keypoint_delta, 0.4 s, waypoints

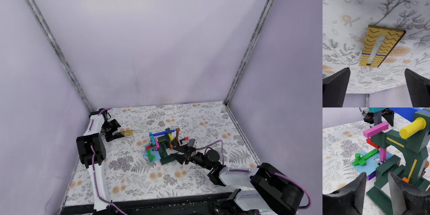R 54 706 355, -91 -9 40, 40 -1 91, 36. L -308 837 578, 23 96 14, -46 -2 89, 87. Camera 879, -1 72 70, 100 2 0

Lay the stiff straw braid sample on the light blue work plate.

R500500500498501496502500504 L506527505498502499503498491
